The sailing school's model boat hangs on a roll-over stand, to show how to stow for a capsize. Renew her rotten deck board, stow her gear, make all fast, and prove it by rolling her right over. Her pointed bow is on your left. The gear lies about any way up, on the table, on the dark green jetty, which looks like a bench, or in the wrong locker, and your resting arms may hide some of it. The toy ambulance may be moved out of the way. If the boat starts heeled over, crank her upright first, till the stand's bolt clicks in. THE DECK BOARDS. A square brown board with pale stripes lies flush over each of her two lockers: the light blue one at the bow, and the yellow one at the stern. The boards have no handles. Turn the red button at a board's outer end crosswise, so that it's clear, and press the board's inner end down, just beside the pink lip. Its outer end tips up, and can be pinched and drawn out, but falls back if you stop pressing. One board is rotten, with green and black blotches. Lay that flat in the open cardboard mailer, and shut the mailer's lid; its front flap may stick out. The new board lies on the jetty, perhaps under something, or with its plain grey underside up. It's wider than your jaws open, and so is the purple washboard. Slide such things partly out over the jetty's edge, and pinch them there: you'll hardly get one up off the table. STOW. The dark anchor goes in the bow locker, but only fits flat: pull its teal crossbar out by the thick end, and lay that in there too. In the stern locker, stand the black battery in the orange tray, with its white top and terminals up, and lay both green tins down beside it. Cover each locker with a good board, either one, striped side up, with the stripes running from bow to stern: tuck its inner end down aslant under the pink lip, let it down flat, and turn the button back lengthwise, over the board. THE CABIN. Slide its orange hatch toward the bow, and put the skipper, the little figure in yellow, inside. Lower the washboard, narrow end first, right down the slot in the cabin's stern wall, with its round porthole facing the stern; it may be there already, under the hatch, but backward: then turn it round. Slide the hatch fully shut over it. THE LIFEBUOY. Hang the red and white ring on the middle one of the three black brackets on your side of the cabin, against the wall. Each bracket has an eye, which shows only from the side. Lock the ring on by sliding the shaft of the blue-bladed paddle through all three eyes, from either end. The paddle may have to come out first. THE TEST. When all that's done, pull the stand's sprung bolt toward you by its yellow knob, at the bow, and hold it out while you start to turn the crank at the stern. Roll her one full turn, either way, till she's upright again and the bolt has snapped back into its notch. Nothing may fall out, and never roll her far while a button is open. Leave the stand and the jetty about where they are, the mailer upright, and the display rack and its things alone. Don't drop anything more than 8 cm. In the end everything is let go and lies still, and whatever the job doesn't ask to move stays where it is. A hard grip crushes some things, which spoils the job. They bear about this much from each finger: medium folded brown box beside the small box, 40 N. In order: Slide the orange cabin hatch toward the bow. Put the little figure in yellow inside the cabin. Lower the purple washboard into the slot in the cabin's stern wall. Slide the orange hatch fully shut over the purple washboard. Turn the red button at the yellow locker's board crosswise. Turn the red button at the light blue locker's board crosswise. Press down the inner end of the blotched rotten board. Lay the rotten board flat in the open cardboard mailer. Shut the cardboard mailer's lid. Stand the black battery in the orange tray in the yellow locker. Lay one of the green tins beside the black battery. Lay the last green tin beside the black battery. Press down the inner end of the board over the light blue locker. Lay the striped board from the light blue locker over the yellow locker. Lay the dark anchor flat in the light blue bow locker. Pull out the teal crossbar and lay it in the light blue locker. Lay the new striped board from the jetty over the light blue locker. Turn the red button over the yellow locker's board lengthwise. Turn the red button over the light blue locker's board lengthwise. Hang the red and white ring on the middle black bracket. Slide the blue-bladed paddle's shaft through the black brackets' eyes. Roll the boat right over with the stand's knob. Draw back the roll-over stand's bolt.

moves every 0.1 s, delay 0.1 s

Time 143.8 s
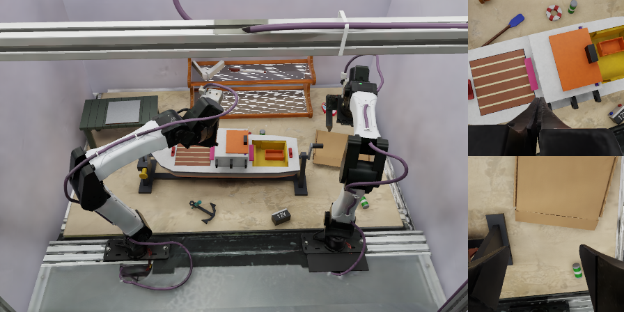C549 R590741496502586551600502493086 L483723471522560577597497474000

R473488463502492501500 L483504492497503504500
R473496462500493501500 L497507494497504504500
R467502457499492502500 L502512497496503505500
R474498465500495501500 L503512498496503504500
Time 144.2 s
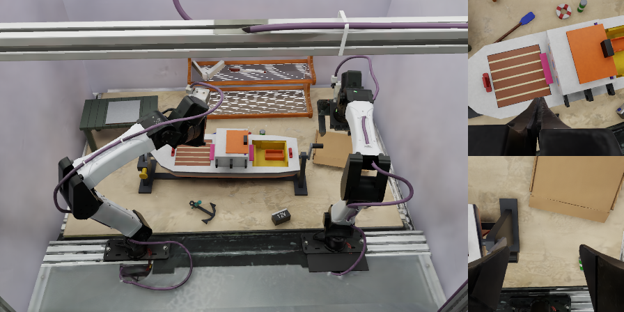C549 R580737487497584554600502504086 L474721469522559578597497475000

R477499466502496501500 L503511498496503504500
R478503466502497501500 L503510498497502503500
R473509461501496501500 L502508499498501502500
R480504470502498501500 L500505499
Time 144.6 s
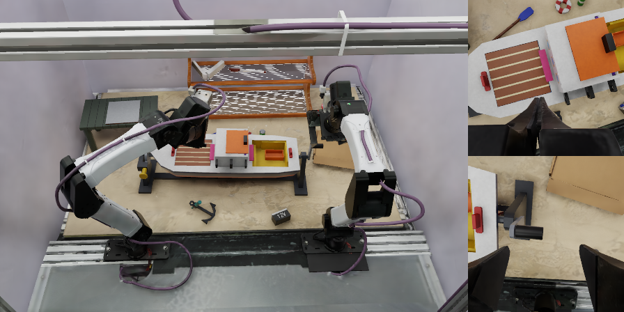C549 R572738479492584554599502510086 L475722469522561576596499473000

R481504471503499501500 L500501500
R482509470502500501500
R477515465501498501500
R482509473
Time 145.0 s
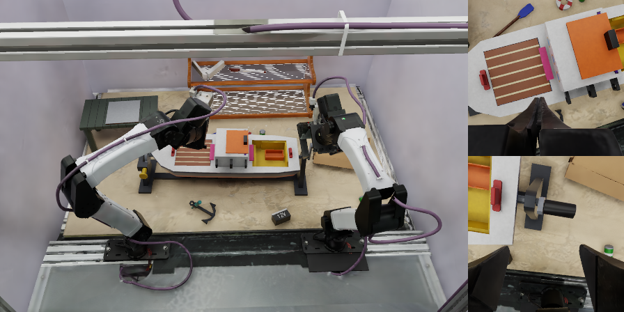C549 R563743468488583555598502518086 L475724469521563575596499473000

R485509476503501501500
R485513476503502501500
R481519471503500500500
R485512478503501501500
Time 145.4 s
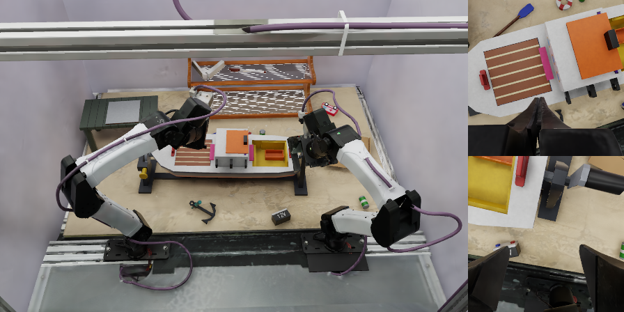C549 R555748459484583554597502525086 L475724469521563575596499473000

R488511482504503502500
R487514483505504502500
R484521478505502501500
R487514483504501502500
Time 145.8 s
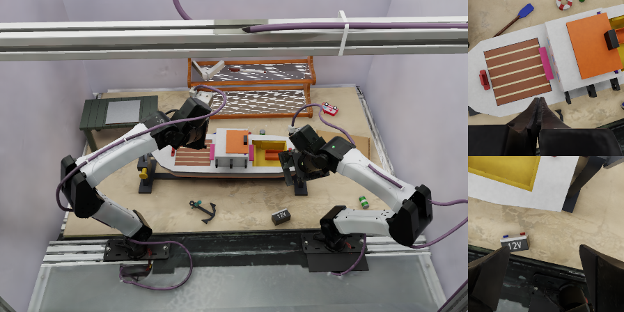C549 R550753453482582554596502529086 L475724469521563575596499473000

R489515487505503503500
R488517489506504503500
R485523484506501503500
R487517488505501503500
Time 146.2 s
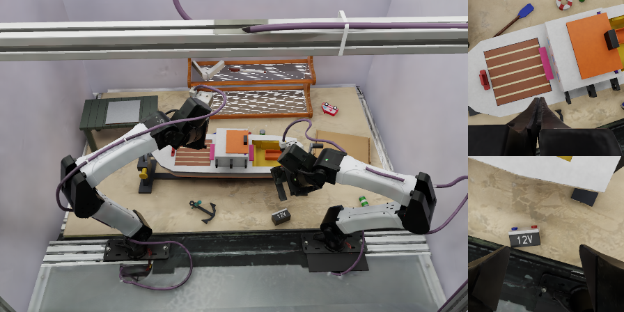C549 R543761444478581554593501536086 L475724469521563575596499473000

R491514495506503504500
R493512500506503504500
R495514500506501503500
R495512499505500502500
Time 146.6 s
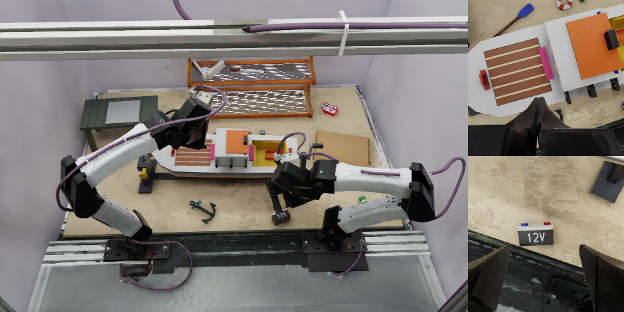C549 R540768440475580555592502539086 L475724469521563575596499473000

R496508501505500502500
R496506502504500502500
R498505502504500502500
R499505502504501501500
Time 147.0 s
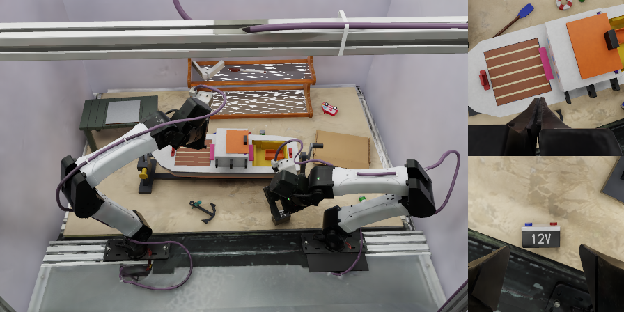C549 R538771439473579555591502542086 L475724469521563575596499473000

R498505501504500501500
R498505501504500501500
R500502502503501501500
R501499504503502501500
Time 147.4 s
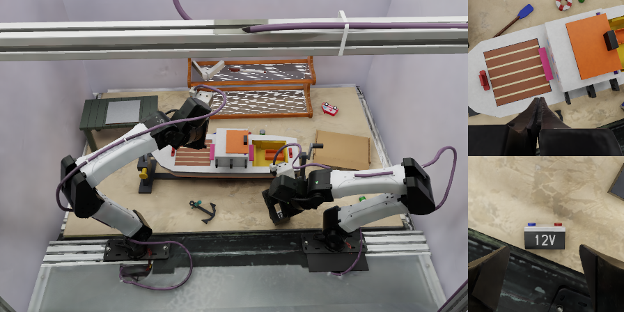C549 R537774438471578556590502544086 L475724469522562575596499473000

R502497505503502501500
R503497504503502500500
R504497504503502500500
R504498504503502499500
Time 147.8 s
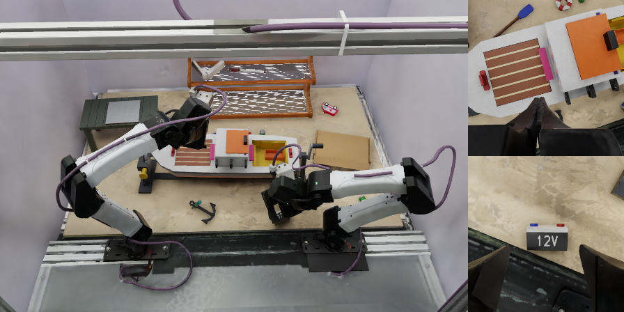C549 R536774438470577556590503544086 L475724469522562575596499473000

R504498504
R504499502
R503500501
R503500500
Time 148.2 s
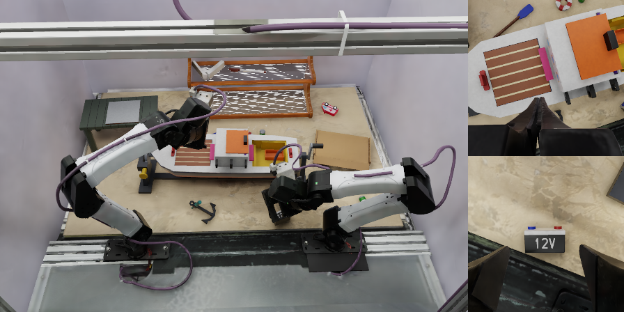C549 R537774439471576558590502543086 L475724469522562575596499473000

R502501499
R502501499
hold
hold
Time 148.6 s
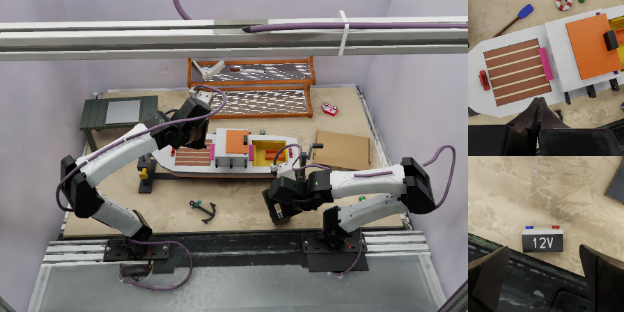C549 R537774439472576558591501542086 L475724469522562575596499473000

hold
hold
hold
R498508500499500501490
R496515499499500501490
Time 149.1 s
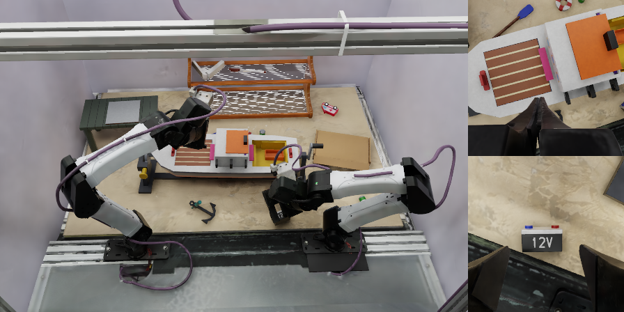C549 R538774439472576558591500542085 L475724469522562575596499473000

R496517499499500501493
R493516499
R491512500500500504500
R491511500500500504500
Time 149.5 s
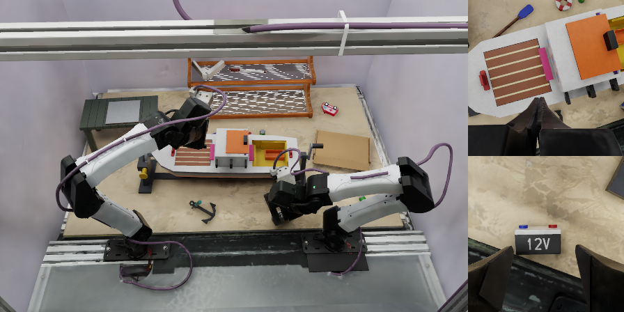C549 R539779439474577558591498542076 L475724469522562575596499473000

R492507500500500504500
R492506500500500504500
R492506500500500504500
R493508500500500503500
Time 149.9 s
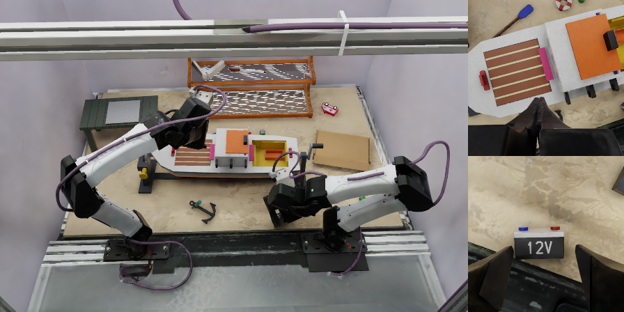C549 R538782439474577558591499542076 L475724469522562575596499473000

R493509500
R493507500
R494504500500500503500
R494501500500500504500
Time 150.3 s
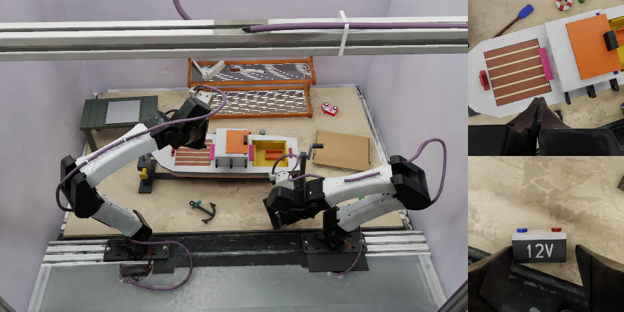C549 R538785439475577558591498542076 L475724469522562575596499473000

R494499500500500504500
R494499500500500503500
R494499500500500503500
R495499500
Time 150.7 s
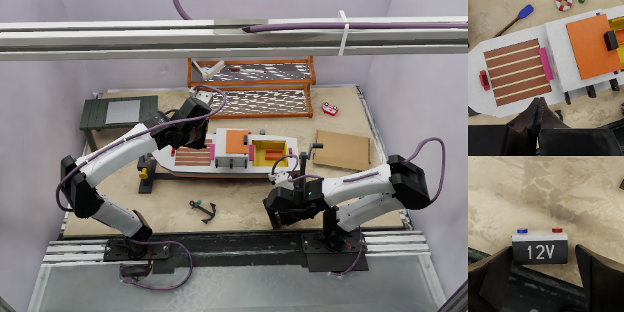C549 R538785439474577558591499542076 L475724469522562575596499473000

R497500500
hold
hold
hold
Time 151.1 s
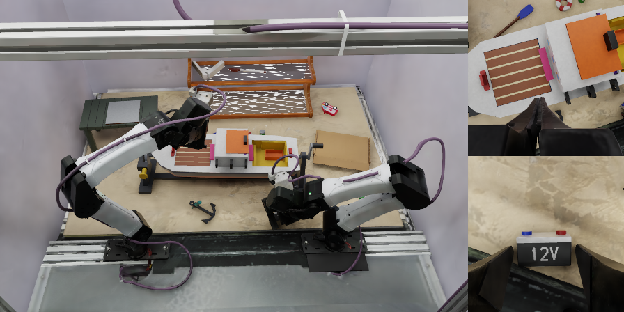C549 R537785439472577558591501542076 L475724469522562575596499473000

R500500500500500500460
R500500500500500500460
R500500500500500500460
R500500500500500500460
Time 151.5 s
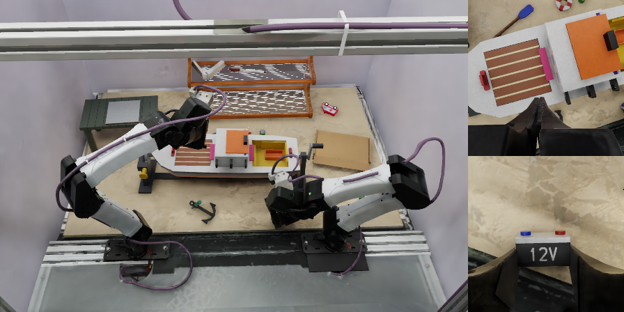C549 R537785439472576558591501542056 L475724469522562575596499473000

R500500500500500500460
R500500500500500500460
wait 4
R499485497502499501490 L502495501498505498540
R498470494504499502490 L503490502497510496540
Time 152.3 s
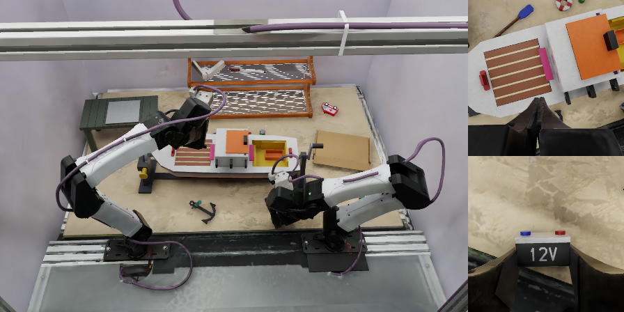C549 R537785439472577558591501542056 L475724469522562575596499473003

R498458493506499502490 L506486502496515493540
R493446498511501504490 L511482504495518491537
R492444502515502505490 L517482503495522490533
R495450505517503504490 L521484503495522490520
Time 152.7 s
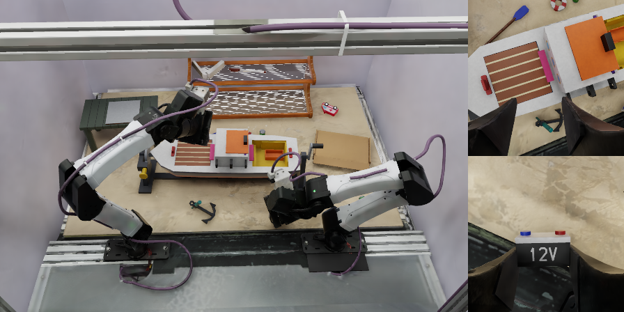C549 R533775435466573559588503547056 L473721471529564571594494467063

R494451513519504504490 L524489505494523491500
R491450520520504505490 L527493508493524491500
R488449525520504505490 L528494510493524491500
R484448528520502505490 L529494511494524490500
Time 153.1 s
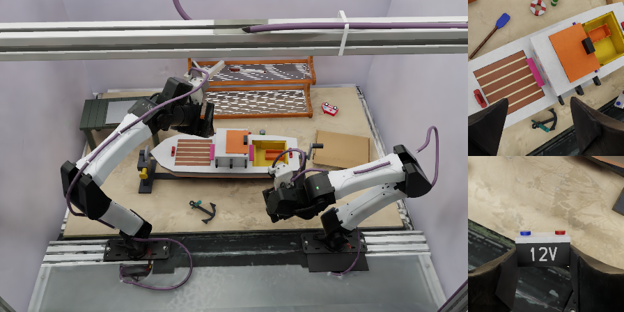C549 R530763436462562568588502547056 L476717475544564563588485454074

R481449531521501505490 L529493510494525490500
R477448533521500506490 L530492511495524489500
R481456528517500505490 L525493507496520491500
R479455529516500506490 L525494506496520491500
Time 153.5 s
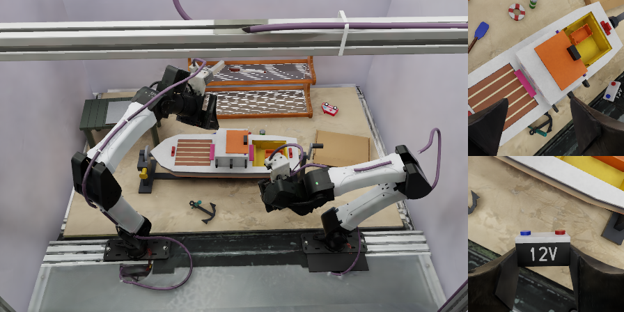C549 R526754442460550577588497548056 L480716480557564552578476443074

R477453531516499507490 L524493507496520490500
R475449536517500508490 L525492512495521489500
R479456528514499507490 L521496508495518491500
R477458528514498507490 L521497506495519491500
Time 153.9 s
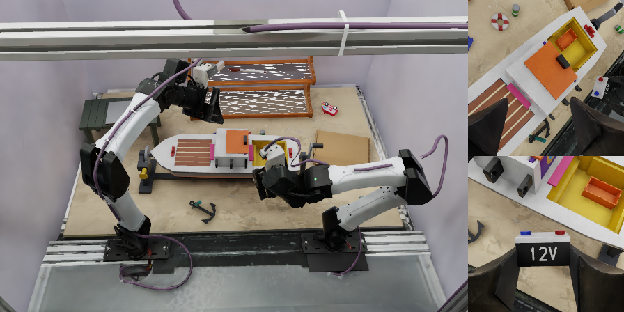C549 R521746450458538582588495547056 L485714485568561542569469434074

R475460529515497507490 L521496504494520491500
R472459535516497507490 L522492508494521490500
R477467527513496506490 L518496504494518492500
R476469527513495506490 L517500500492518492500
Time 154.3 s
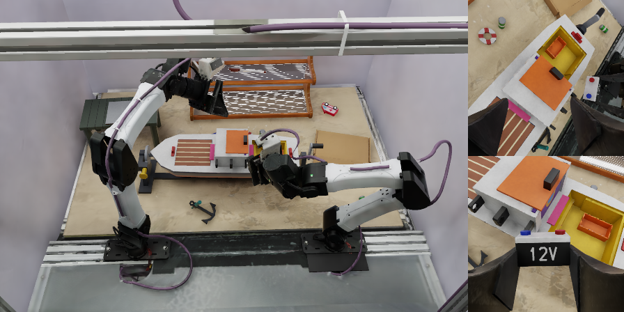C549 R516737459457526587589493546056 L490712490576556532558464427074

R475470529514494506490 L516500497491519492500
R472468535516495506490 L517495501491521490500
R477473527513495505490 L514498500492518492500
R476470527515494507490 L509503493492514494500
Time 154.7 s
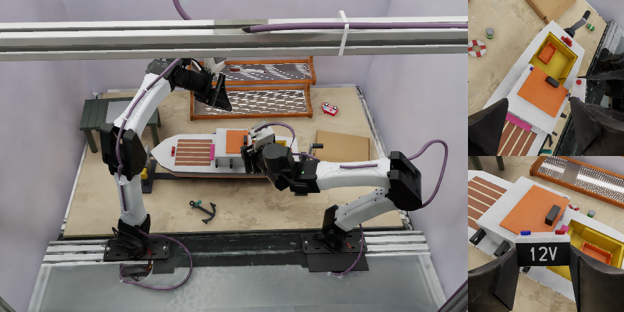C549 R510733468456517588588491546056 L493710495582553521547459422074

R476468528516494508490 L505504486492510496500
R477468531517495509490 L504500485494508496500
R479472527516495507490 L504499488495507496500
R482472522516494508490 L504499489495506496500
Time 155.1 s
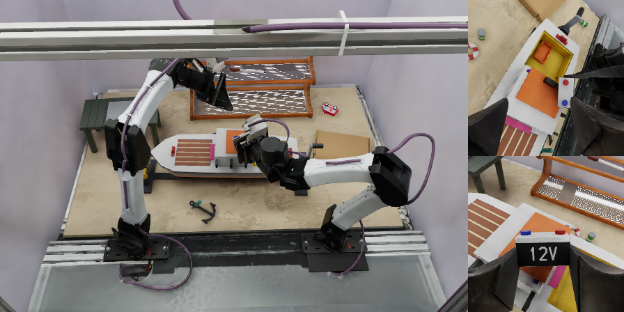C549 R505730476454506588588489547056 L494712494584552515542456421074

R485471518515494508490 L503499491496505497500
R488474516514495508490 L503500494497504497500
R489477513513496507490 L502500497498502498500
R491479511512496506490 L501502500
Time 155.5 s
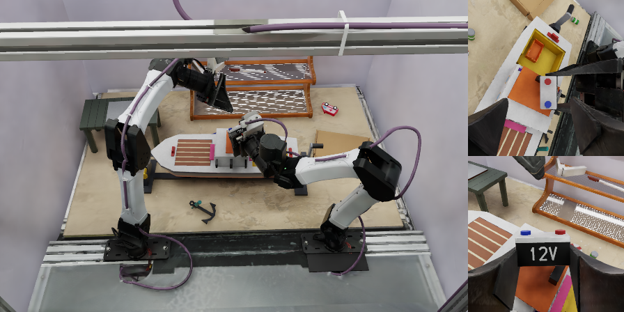C549 R501727482451496587587488548056 L495711492586550510537452420074

R492481510511497505490 L500502501
R494482510510497505490 L500503502
R494482511510497505490 L500503502
R495483509509497504490 L500502501
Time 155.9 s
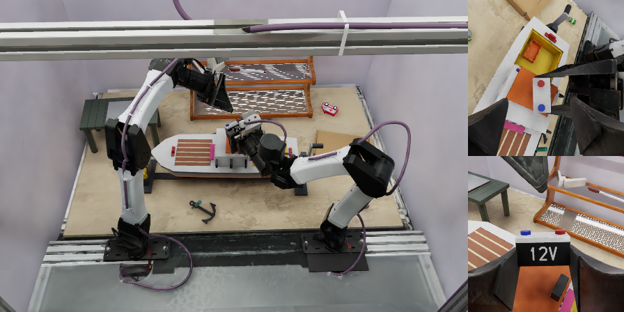C549 R499725484450490586587488548056 L495711492587549509536451420074

R496484506508497503490
R497484503507497503490
R498485502506498503490
R499487503505498502490
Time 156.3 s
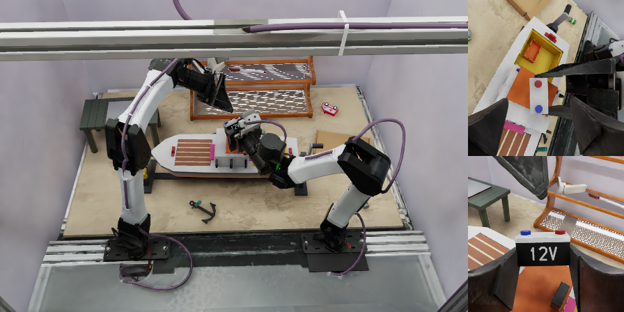C549 R498724486450486585586487549056 L495711492587549509536451420074

R499489503504498501490
R499491502504499501490
R498493501503499501490
R498494500
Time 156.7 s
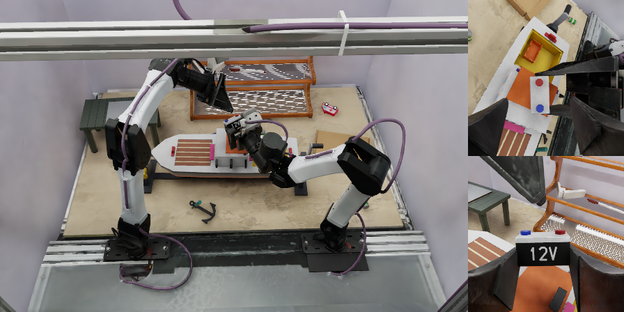C549 R498722486449483584586487549056 L495711492587549509536451420074

R499497500
R500497500
R500498500
hold
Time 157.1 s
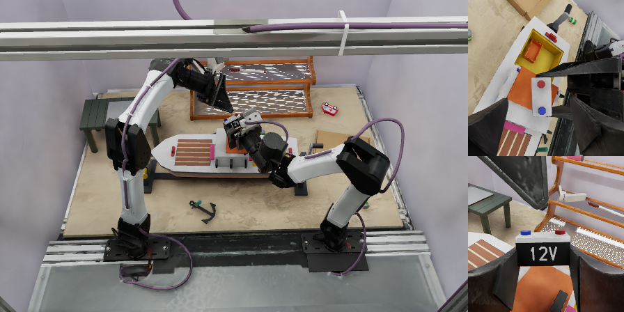C549 R498722486448482584586486550056 L495711492587549509536451420074

hold
hold
hold
hold
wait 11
